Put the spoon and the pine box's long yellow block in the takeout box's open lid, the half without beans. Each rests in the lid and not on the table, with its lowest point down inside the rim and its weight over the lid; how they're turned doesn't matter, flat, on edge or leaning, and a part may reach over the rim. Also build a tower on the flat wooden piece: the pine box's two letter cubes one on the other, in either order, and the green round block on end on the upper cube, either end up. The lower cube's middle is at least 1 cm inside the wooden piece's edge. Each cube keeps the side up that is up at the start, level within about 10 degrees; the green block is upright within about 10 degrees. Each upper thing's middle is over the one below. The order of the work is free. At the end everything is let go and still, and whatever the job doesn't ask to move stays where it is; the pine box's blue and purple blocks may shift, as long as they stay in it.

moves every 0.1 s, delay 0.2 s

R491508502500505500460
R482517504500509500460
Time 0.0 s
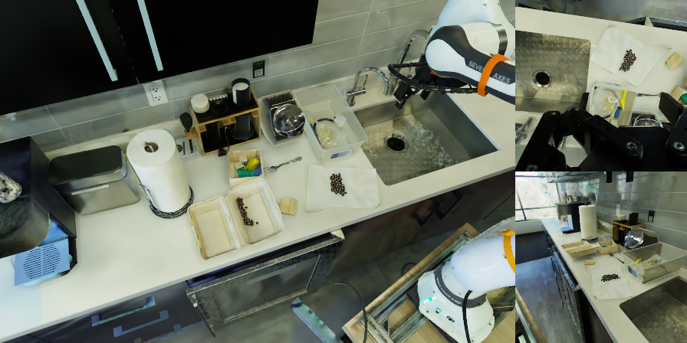C556 R610689434493600503410495456088e652618318

R472527507499514500460
R464534508499517500460
R463535508499518500460
R463535508499518500470
R463535507499519501481
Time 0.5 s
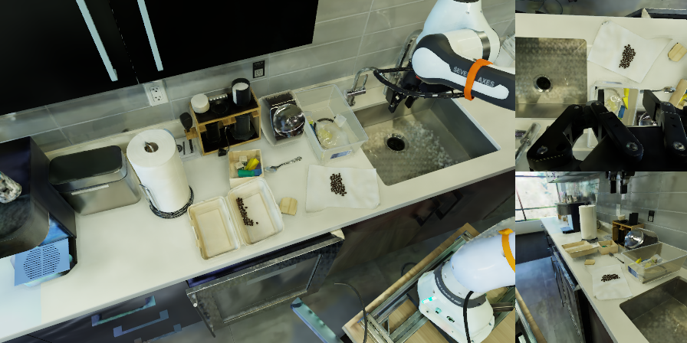C556 R604696436495600503406496467049e649618322

R464533507499519501491
R464533507499519501500
R463534507499520501500
R463533507499519501500
R462533507499519501500
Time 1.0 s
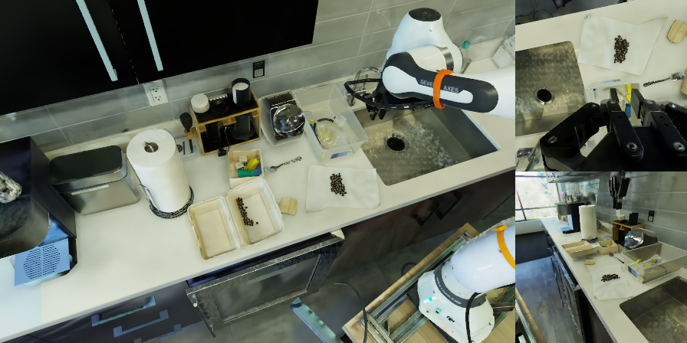C556 R592707439496600504401497485024e644617329

R462533508499520501500
R462531509499519501500
R462531510499519501500
R461532510498519501500
R462531510498519501500
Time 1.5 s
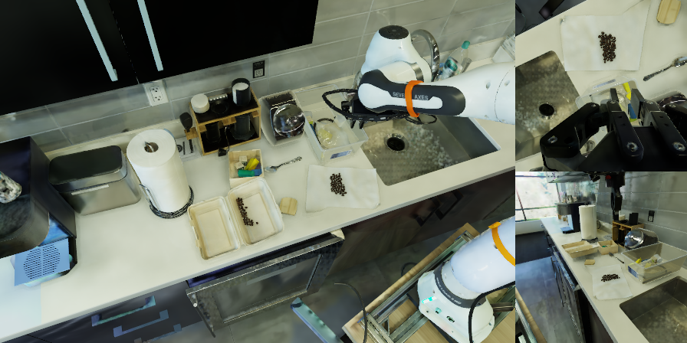C556 R579721441497600504401497510024e636619339

R461532511498519501500
R461533511499520500500
R462532511499519500500
R462532511499519500500
R462533512499519499500
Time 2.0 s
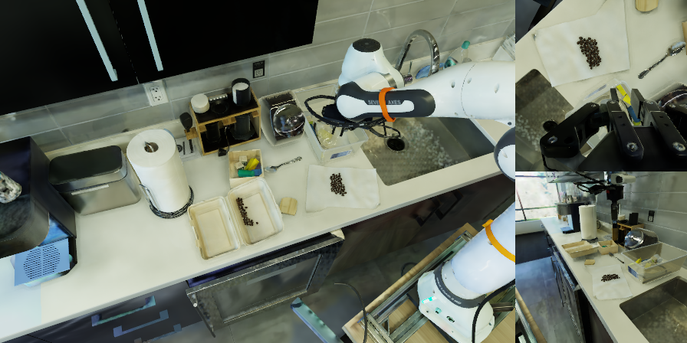C556 R566732443497600503405497532024e629622349

R464532513499519499500
R463533513500519499500
R463534514500519498500
R464533513500518498500
R464534514500519498500
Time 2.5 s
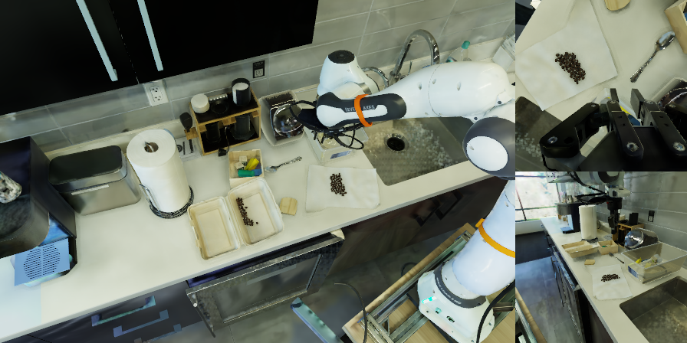C556 R553744446497600501415497553024e620627359

R463534514500519498500
R465534515500518498500
R465534515500519498500
R465535516500519498500
R466534515500519498500
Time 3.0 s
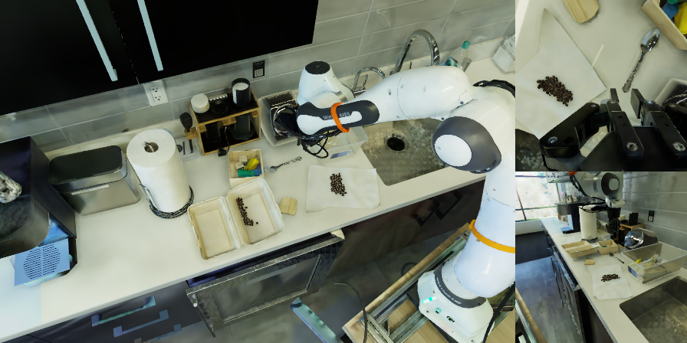C556 R540756448498600500429499570024e611636368

R468538514500519498500
R470541513500519499500
R475537511500517499500
R480537509500512499500
R484535507500507500500
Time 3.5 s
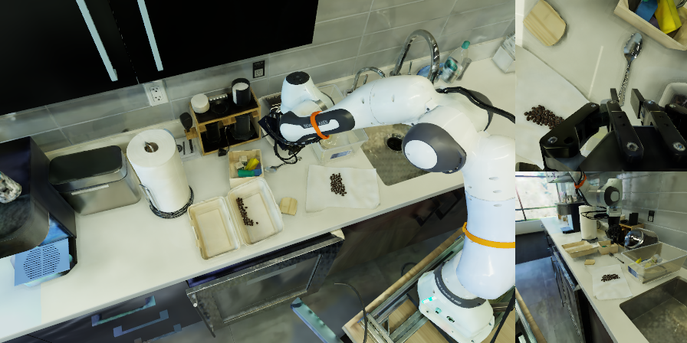C556 R529768451500600500445500584024e601646374

R487532506500504500500
R490526505500503500500
R493522503500503500500
R494518502
R496515501
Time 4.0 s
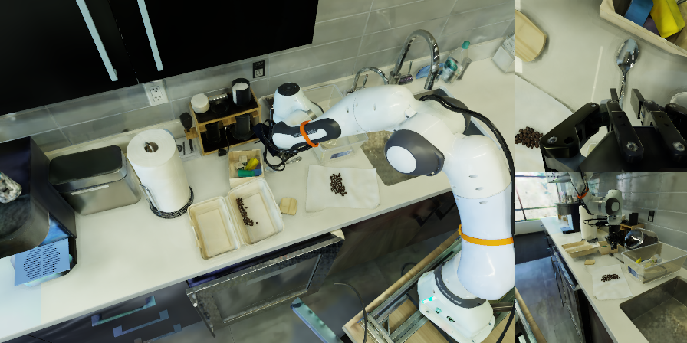C556 R525780453501600500450500587024e596655378

R496513501
R497512501
R497512500
R497512500
R498511500
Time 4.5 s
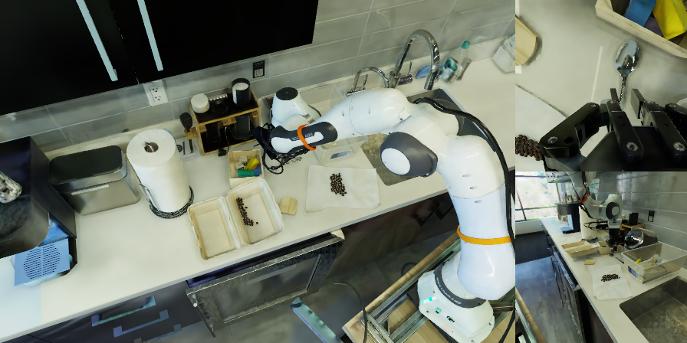C556 R524785454501600500451500587024e594659379

R498508500
R498505500
R498503500
R498502500
R498502499
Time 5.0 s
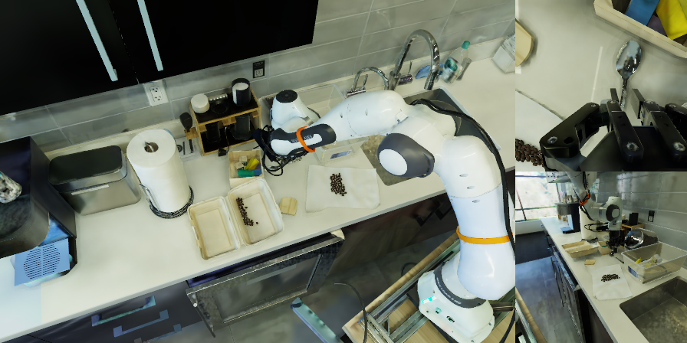C556 R524788454501600500451500587024e594660380

R499502499
hold
hold
hold
hold
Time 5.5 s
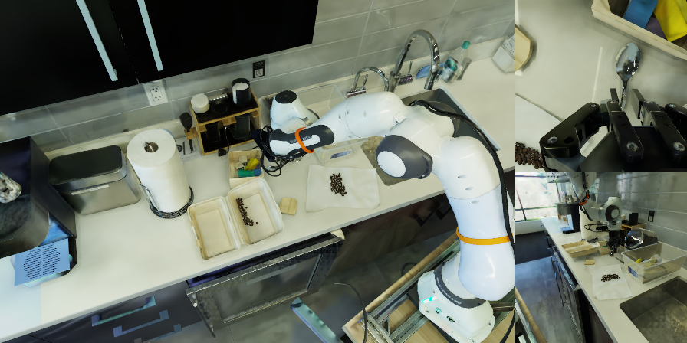C556 R524788454501600500453500588024e593661380

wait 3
R500502501
R499505503
R499507504500501500500
R499509505
R499509506
R499509506500502501500
R499509505
R499510504
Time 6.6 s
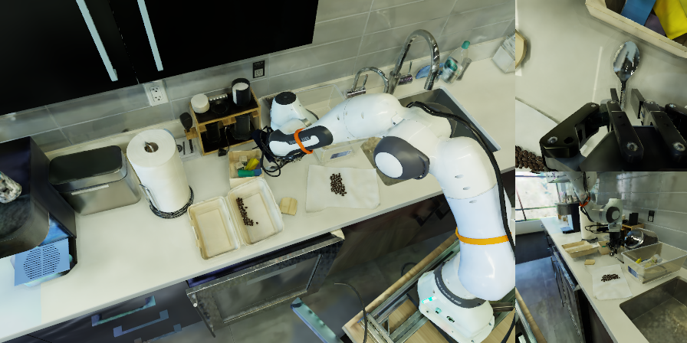C556 R524790455501600500453500588024e592663380

R500508503
R500509502
R500509502
R500508502
R500508502
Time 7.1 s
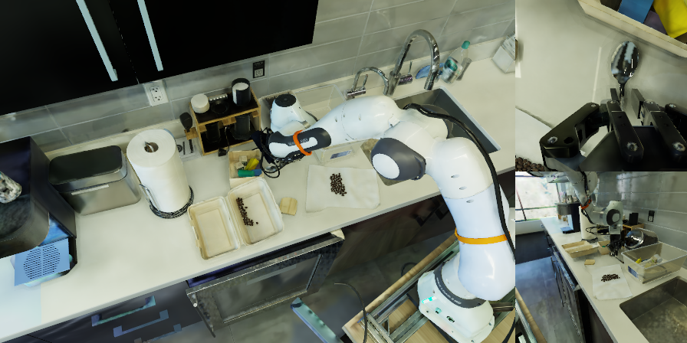C556 R523794455500600500454500589024e591665381

R500509502
R500507502
R500508502
R500509502
R500508501
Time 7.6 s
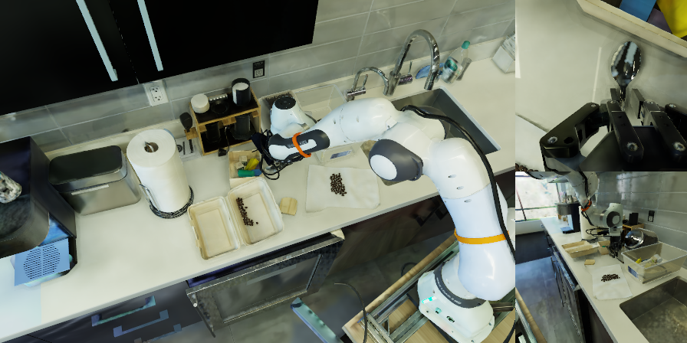C556 R523796456500600500454500589024e591667382

R500509501
R500509501
R500500500
hold
hold
hold
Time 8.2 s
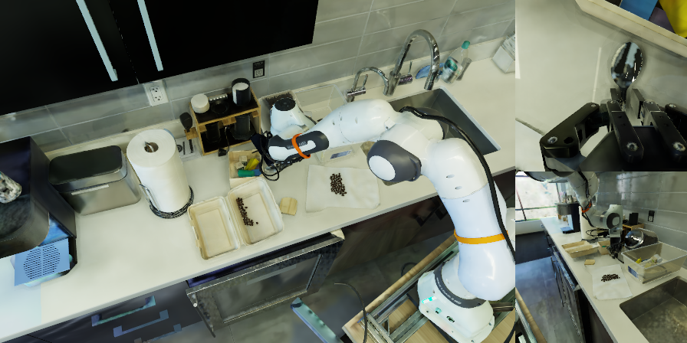C556 R523798456500600500455500589024e590668382

R500499500
R501497500
R501497500500499499476
R501497500500499499476
R501497499500499499479
R501498499500499499489
R502498499499499499493
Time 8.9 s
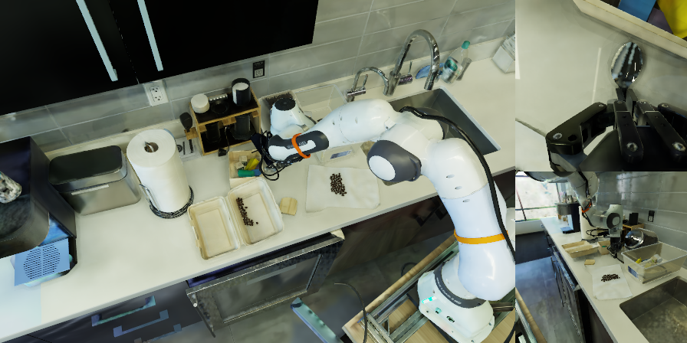C556 R523798456500600500455500589009e590668382

R502498499499499499493
R502498499499499499493
R502498499
R502499499
hold
